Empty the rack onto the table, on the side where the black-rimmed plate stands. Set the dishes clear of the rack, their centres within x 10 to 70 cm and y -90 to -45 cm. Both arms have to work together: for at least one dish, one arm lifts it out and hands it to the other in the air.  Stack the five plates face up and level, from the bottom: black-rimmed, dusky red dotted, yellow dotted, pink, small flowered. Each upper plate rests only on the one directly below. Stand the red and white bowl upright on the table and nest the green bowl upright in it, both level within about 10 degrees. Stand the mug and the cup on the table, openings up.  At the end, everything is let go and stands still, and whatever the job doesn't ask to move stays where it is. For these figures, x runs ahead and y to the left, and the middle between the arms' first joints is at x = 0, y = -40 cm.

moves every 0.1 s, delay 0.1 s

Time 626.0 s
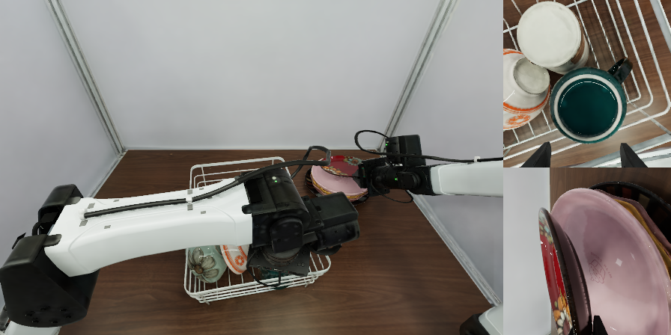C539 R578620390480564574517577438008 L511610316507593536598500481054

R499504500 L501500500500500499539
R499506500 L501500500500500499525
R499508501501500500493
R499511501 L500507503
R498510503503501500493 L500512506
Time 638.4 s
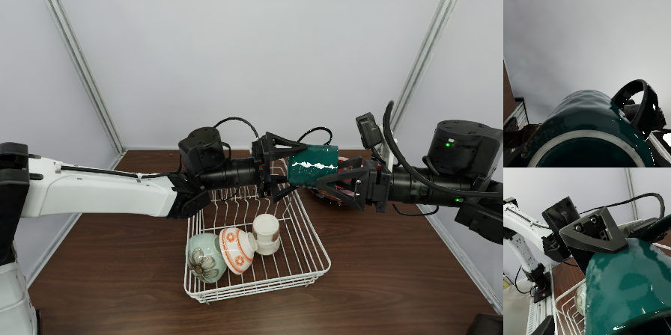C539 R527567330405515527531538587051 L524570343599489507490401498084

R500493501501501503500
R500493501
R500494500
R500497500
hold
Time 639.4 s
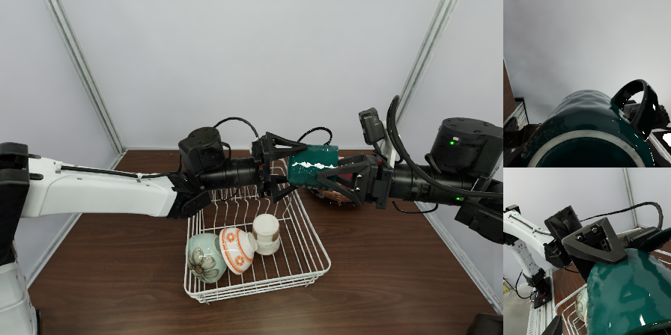C539 R527565331405512529531538587026 L524570343599489507490401498084

R500501499500499500486
R500500497500498500494
R500501499501499499494 L499502501
R500501499501499499494 L499503501
L499503501
L500503501
L500503501
L500502501
L500502501
L500503501
L500503501
L500503501
L500503501
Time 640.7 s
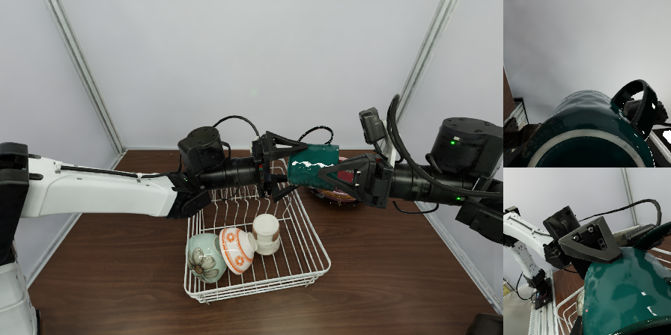C539 R527565331405512529531539586006 L524569343599488506489401497084

L500503501
R500502499 L500503501
R500502499 L500503501
R500502499 L500503501
R500502499 L500503501
R500502500 L500503501
L500503501
L500503501
L500503501
L500503501
L499503501
L499503501
L500503501
L500503501
L500503501
L500503501
R500499500501501500494 L500503501498500501514
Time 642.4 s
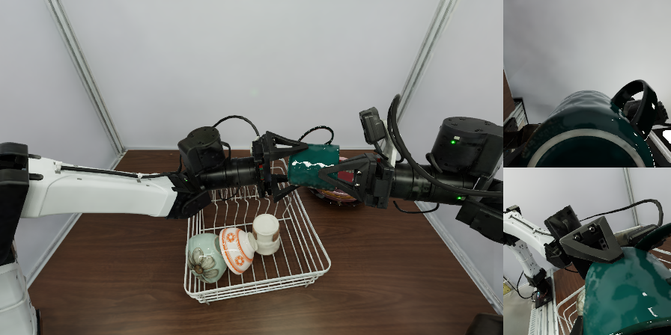C539 R527565331405512528531539587006 L524569342599488506488401496084

R500496500502501501494 L499503501498500501510
R501493500503501502494 L491504500498500501509
R501484501503501505495 L482502496503502500500
R500479502503502507495 L469500493507503499500
R500476502503502509495 L459493490509504498500
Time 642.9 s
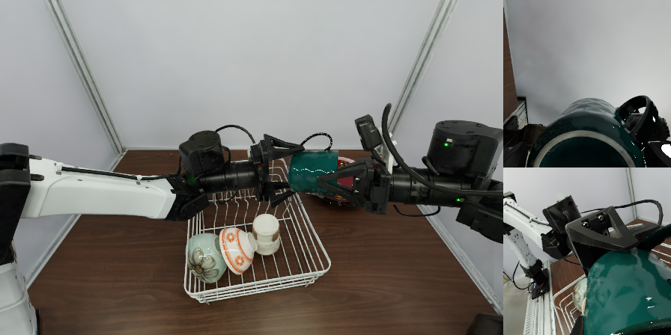C539 R527569330405518527532536588006 L522575345599494512493401507093

R499473502503502510495 L457493491514505501500
R499472503503502510495 L460497493517507505500
R499472503503502510495 L474498490517508504500
R504478506503502506495 L484513493518510511500
R509485509503503501495 L490525494519511517500
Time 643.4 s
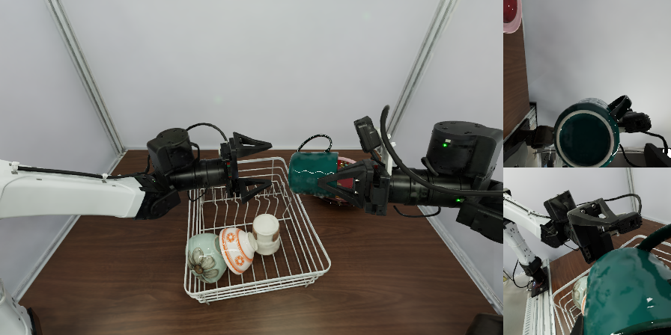C539 R527569330405519527532536588006 L507575349598497518496400504093

R517493513502503495495 L491530496521513522500
R524500517502503490495 L490526498523513523500
R530503519501503487495 L492515495524516521500
R532508518500502484495 L495512490524518520500
R525507511500500487495 L496508487521518516500
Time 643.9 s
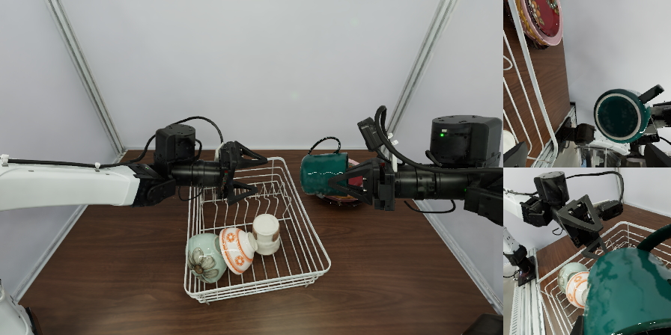C539 R535574335410532531541533585006 L503587353596521516523403492093

R526510509499500486495 L497506485520518514500
R528512508499500486495 L497506484519519514500
R526508509499501488495 L498502485518518511500
R528509510499501487495 L499500485518519512500
R530511510498501485495 L499503485518519512500
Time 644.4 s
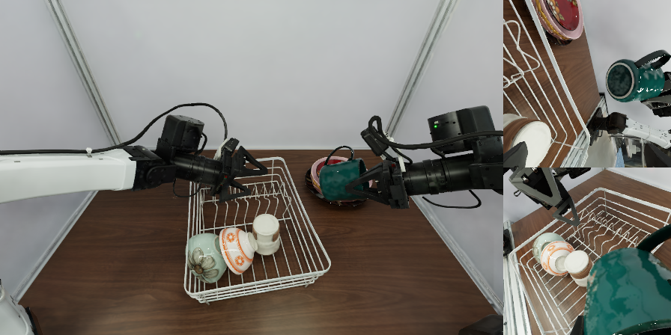C539 R547583339420552530549527583006 L501591352592539511540412476093

R528509511499502486495 L501502486517518511500
R532513512498503484495 L502504485517518512500
R535516511497503482495 L503508483516519513500
R531513510497503484495 L505508484514518512500
R534515510497503483495 L507508481515520512500
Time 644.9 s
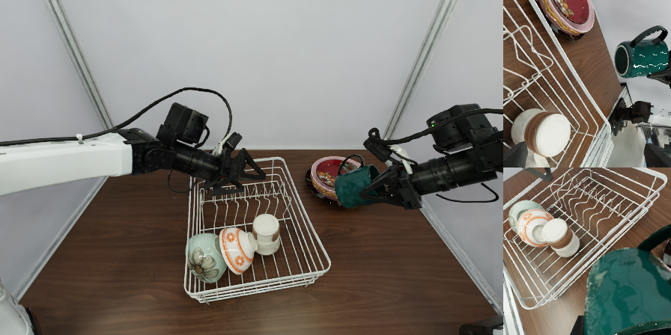C539 R558590341433569527554521582006 L498591351585552509551424461093

R536517507496502482495 L507508480515520513500
R532513507496502485495 L507506482513519511500
R536515507495502483495 L507506481514520512500
R538516506494501481495 L506508481514520513500
R533512505495502484495 L507507482512519511500
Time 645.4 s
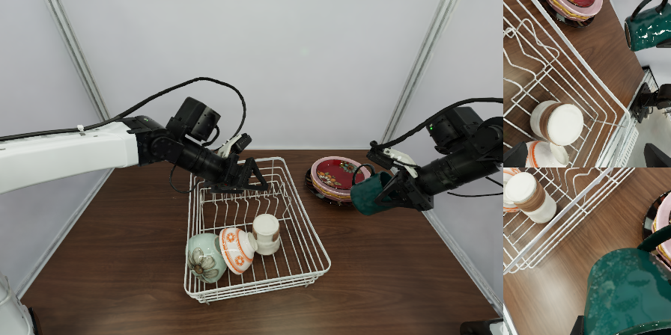C539 R570598343448583522556514581006 L499593348576565507558439446093

R537515504494501482495 L507508481512520512500
R540517502493501481495 L507508482513520513500
R535513502494502484495 L507507484511518511500
R539515502493502482495 L507509483511519512500
R541515501492502480495 L506510483511519514500
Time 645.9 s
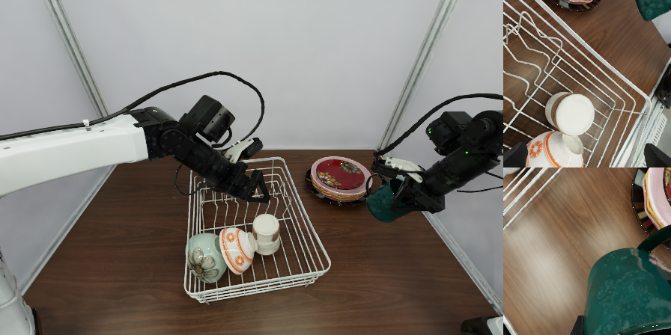C539 R582605344466593514556509583006 L499595344564576508561456433093

R536512502494502483495 L507509486510518512500
R540514502493503481495 L507511486510518513500
R543516501493504480495 L506513486510517515500
R539513500493504482495 L506512488509516513500
R536521501494505483495 L507514488509515513500
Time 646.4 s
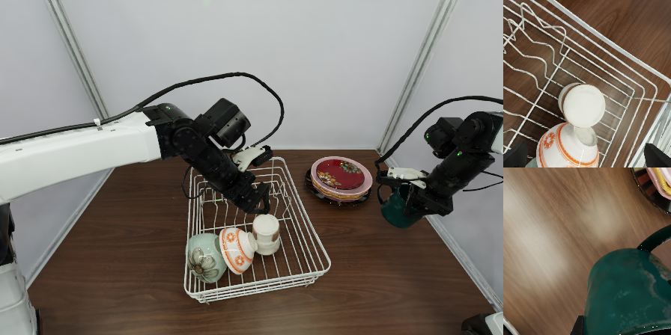C539 R593611345484599506554504584006 L499597342550586513561476424093

R531525500495506485495 L506515489508514513500
R527529501497506487495 L507514491507513512500
R523528498496507489495 L508511492505513510500
R517528496496507492495 L509514493504512507500
R513524496497507494495 L510515494503511506500
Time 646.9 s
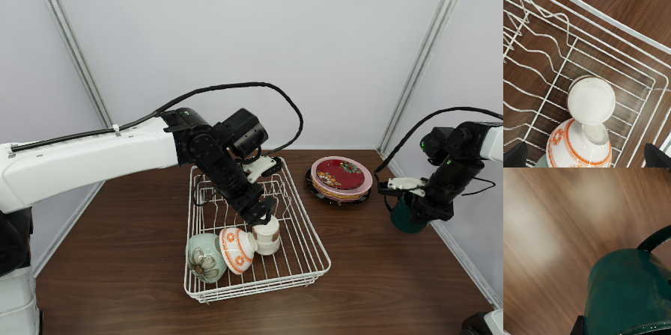C539 R601619346497600502553500585006 L499601340537591518559492420093

R510523496498506496495 L511517494502511504500
R509522495497506496495 L512518494501511504500
R509519495497507497495 L513517494500511503500
R509518495497507497495 L513517494500511502500
R508517494497507497495 L514516493500511501500
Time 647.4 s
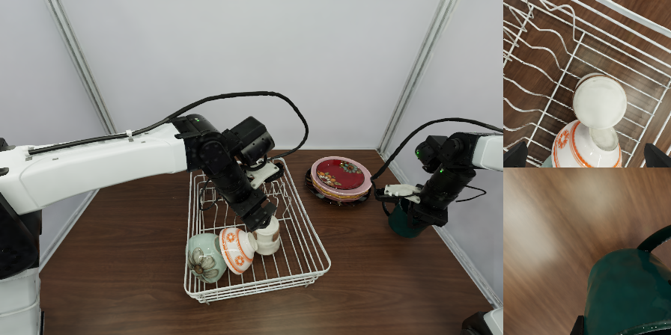C539 R601624346498600503553499585006 L499605341531593522560499420093

R508517493497507497495 L515514493500511501500
R508517493497507497495 L515515493500511501500
R508514493497507497495 L514515492499511501500
R508511493497507497495 L514512492498511500500
R508508493497507497495 L513509492498511499500
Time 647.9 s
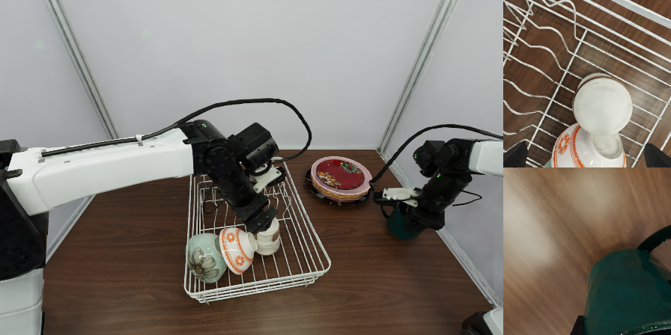C539 R602627347498600503553498585006 L499608342528593523560502420093

R508508492496507497495 L513507492498511499500
R508508491496507497495 L513507492498511499500
R508508491496507497495 L513507492498511499500
R506507491496507497495 L513506492498511498500
R505504494497506498495 L511501493499509497500
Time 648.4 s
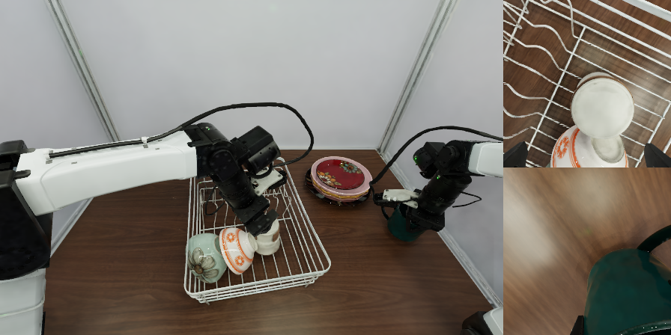C539 R602629346499600502554499584006 L500610341527594522557502418093

R502502497499504498495 L509497495499506497500
R501500498 L505496497500503498500
L502497498
L500498500
L500498500
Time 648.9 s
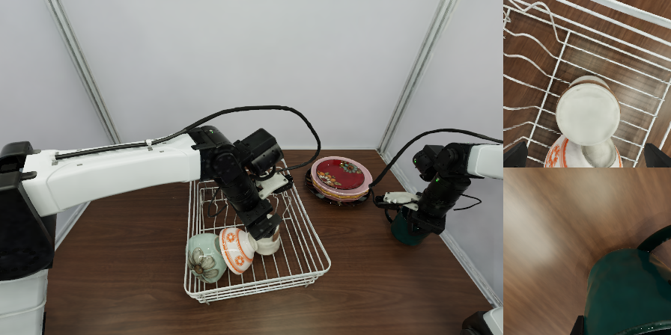C539 R604630345501600500558499582006 L502610340531593519551501414093

L499498501
L499498501
L499498501
L499498501
L499498501
L499498501
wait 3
R500499501500500501525 L500504500499499500493
R500499501500500501525 L501509501498500499493
R500492501500500501521 L503515501498500499495
R499486500 L505521502
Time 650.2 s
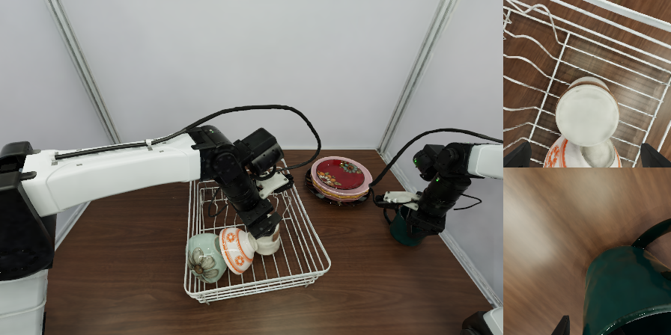C539 R604629345502600501558498581028 L503610340532593519551500414086

R499479500 L506529502
R499475501 L506534502497500502500
R499477500 L505535502497500502500
R499481498 L503534501496500502500
R499485496 L502530500497500502500
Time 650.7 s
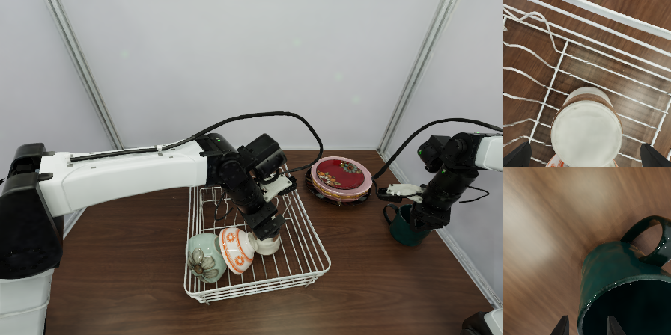C539 R604623346502600503558496581029 L506614342533592520551500414086

R499487497 L502526500497500502500
R499487498 L502526500497500502500
R500487499 L500527499497500502500
R500486499 L500527499497500502500
R499488500 L499526499497500502500
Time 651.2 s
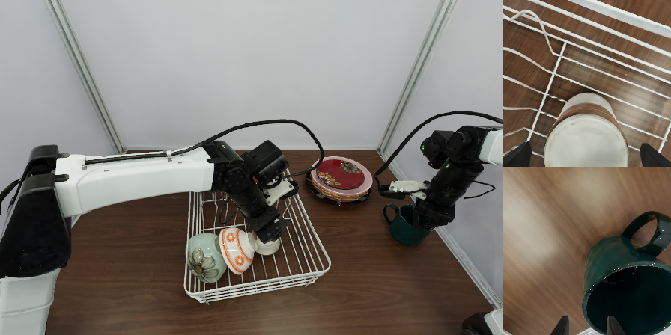C539 R604620345501600502558498581029 L507618343534592520552500414086

R500491499 L499523498497500503500
R500494499 L498521498496500503500
R500495500 L497520497496500503500
R500495501 L497518497497500503500
R500495501 L497516497497500502500
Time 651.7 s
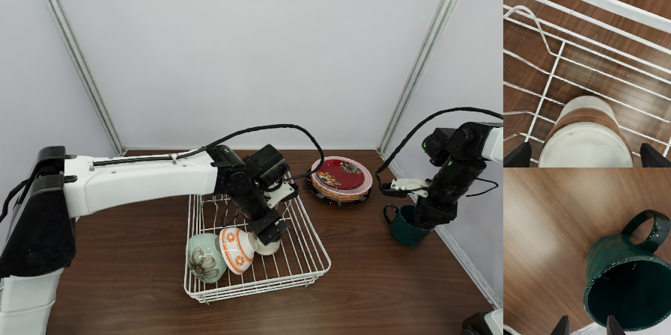C539 R603618345501600501558498581029 L508620343533592520552500414086

R500496501 L497515497497500502500
L496515497497500502500
L497512497497500502500
R500502500 L498507498
R500502501
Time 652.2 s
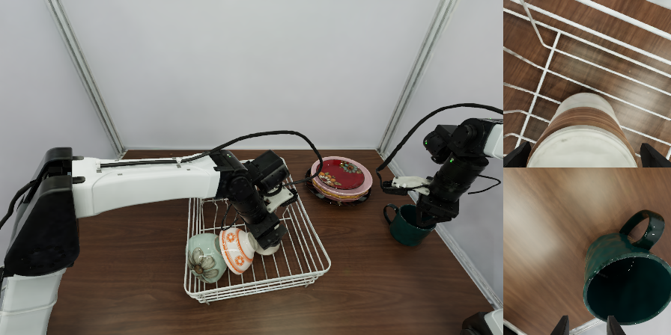C539 R603616345501600501558498582029 L507624342531593518552499414086

R500502501
R500502501 L499498500
R499503501
R499502501
R499501500 L500498500
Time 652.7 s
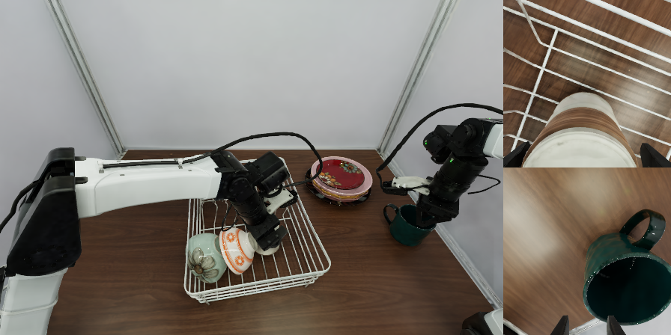C539 R604617345501600501558499582029 L507625342531593517552498414086

R499500501 L500497501
L500498501
L500498501
L500498500
L500498500
L500498500
L500498500
L500498500
hold
L500498500
R495497501503500503513 L500498500501501500474
R491495501505500505513 L500498500501501500474
R485491500507499509509 L500498500501500500483
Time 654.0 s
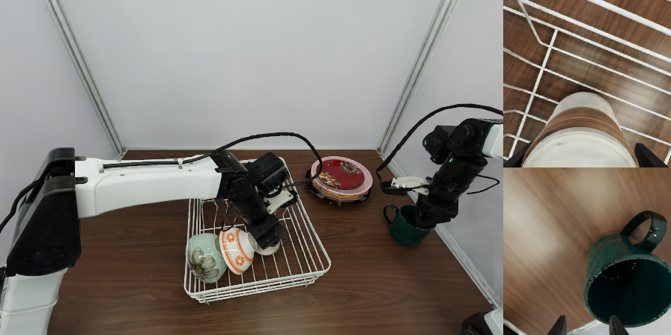C539 R603617345500600501558499582037 L507625342531593517552498414071

R482488499509499511500
R477485496510499514500
R475485493510499516500 L499499501
R472488490509499518500 L504487502501500499506
R471490488508499519500 L508476503501500498500
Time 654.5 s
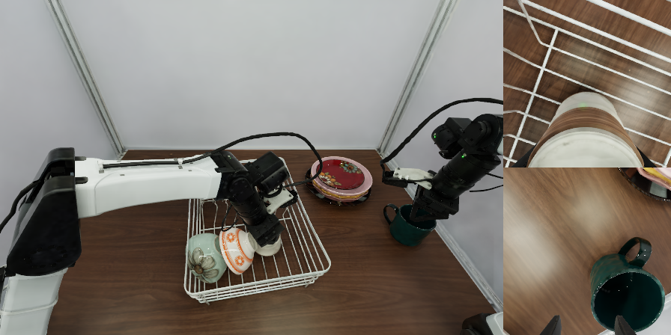C539 R597611346487598512557498582041 L507625342531593517552498414064

R472491489507499519500 L510461504501501495500
R473491490507499519500 L511450505501501493500
R478494492505500516500 L508458502500501494500
R479494492504500516500 L504458498498501494500
R479494492504500515500 L501455496497502493500
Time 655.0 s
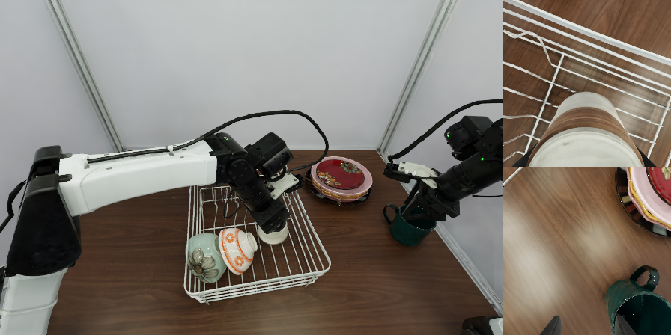C539 R588605344468592521555500583041 L511613343537591519551497414064

R480494492504501515500 L500453497497501492500
R478492491506501516500 L502446499497502488500
R475489491507501518500 L503441500497502484500
R480493493505500515500 L503450499498502486500
R478491494505500516500 L509454500498502481500
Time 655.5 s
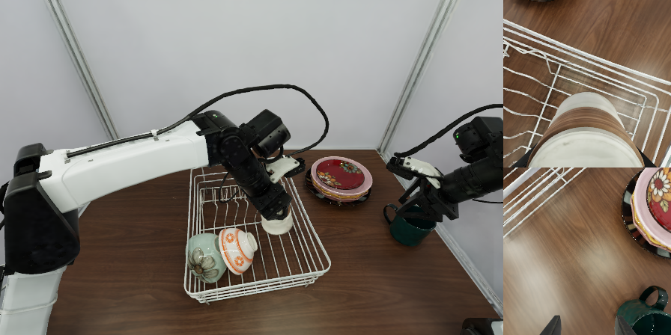C539 R582601342454584528555502583041 L511601343544588515549490414064

R476490495506499517500 L515460500497503477500
R473488492507499519500 L521465502496503472500
R471485491508499521500 L524467505495503468500
R470482492509498522500 L527468507495502466500
R469483493509497522500 L529466507496503464500
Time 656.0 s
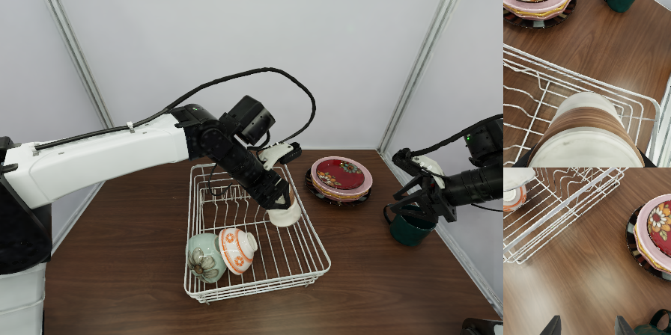C539 R576595340441572536555504583041 L514595343562578510545475414064

R468483492508496522500 L529465507496503463500
R468482492508496522500 L527463507497503463500
R469481491509495522500 L525460508497503462500
R469481491509494522500 L522458508497503462500
R470481490509494522500 L519456506498503462500
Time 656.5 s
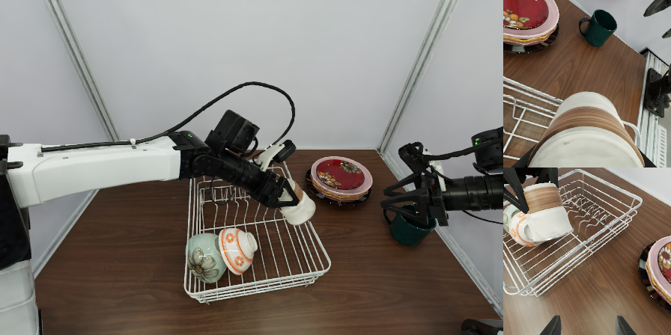C539 R566588338426553541552507585041 L519596345582557505536455418064

R470480490508493522500 L515455504498504462500
R471479488508493521500 L512452502499504462500
R473478488508493521500 L510449501500504462500
R475478487508494520500 L508445500501505462500
R477479487508494520500 L507445500502505462500
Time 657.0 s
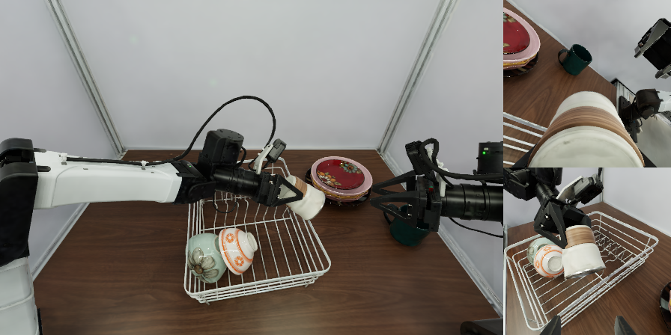C539 R556582334414530540545509589041 L523593346596527502519439423064

R478478487507495519500 L505447499502505463500
R480477486507495519500 L503454498502505464500
R481481491505496515500 L501466498501505471500
R484487498504499511500 L499473497501505477500
R487493504502501507500 L498477497502504482500
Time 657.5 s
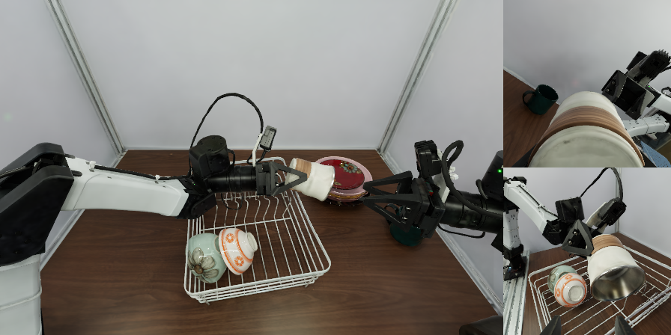C539 R548574328406509534535510593041 L525580346600491499494436424064

R490499507502503505500 L497480497503503485500
R491505509500504504500 L498486498502502488500
R492507508500504503500 L499492499502502490500
R492507508500504503500 L499495500501502491500
R494506507500504502500 L500497500501502492500
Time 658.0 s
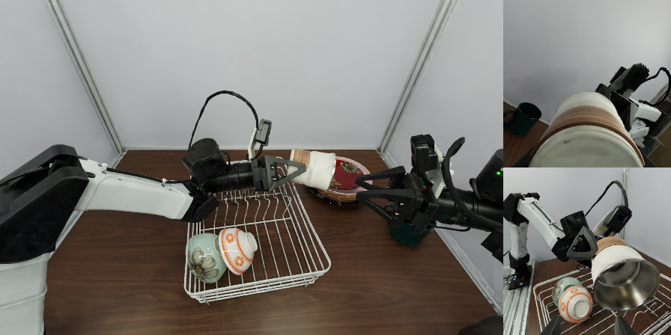C539 R543571328405503532532509594041 L524573344597477496483439423064

R496507507500504502500 L501498500501501494500
R499507506500504501500 L501499501501501496500
R500508505500504501500 L501499501501500497500
R501508504500504501500 L501500502
R501508503500503501500 L501501502
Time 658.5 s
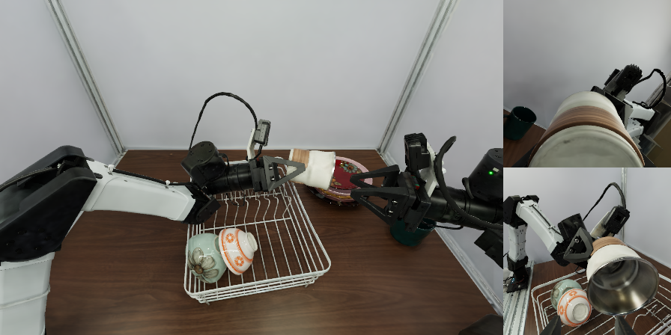C539 R542571329405503532533510594041 L524572344596473495479440423064

R501508503499503501500 L502501502
R501507502 L502501502
R500502501 L501499501
L500495501
L500494501
